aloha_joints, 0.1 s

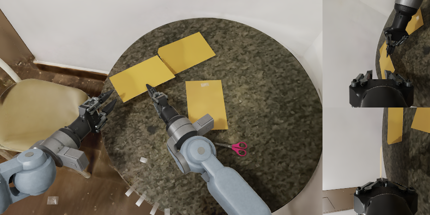R joints -41 70 -16 95 115 10 19, 587 79 88, 79 55 -27, -22 -15 -96, 3. L joints 11 -12 56 -121 -3 15 -17, 509 172 155, 85 -43 -31, -42 -19 -89, 34. Camera 151 0 910, 41 3 -91, 8 -100 0
[0.200, -0.216, 0.976, -2.112, -0.057, 0.270, -0.303, 0.33, -0.720, 1.229, -0.271, 1.658, 2.015, 0.172, 0.338, 0.03]

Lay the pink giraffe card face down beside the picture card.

[0.191, -0.201, 0.935, -2.276, -0.311, 0.502, -0.257, 0.34, -0.736, 1.236, -0.295, 1.566, 2.004, 0.143, 0.253, 0.00]
